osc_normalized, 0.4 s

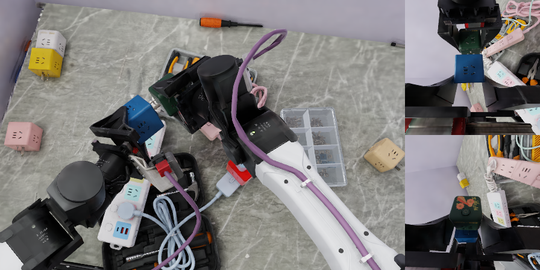R 405 104 218, 53 61 -60, -39 -45 -80, 58. L 335 158 227, 90 -30 -30, -41 -41 -82, 60. Camera 157 -3 787, 30 5 -95, 15 -99 0

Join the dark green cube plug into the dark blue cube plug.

[-0.003, 0.004, -0.002, 0.001, 0.001, 0.001, 0.00, -0.001, -0.011, 0.005, -0.011, -0.006, -0.008, 0.01]
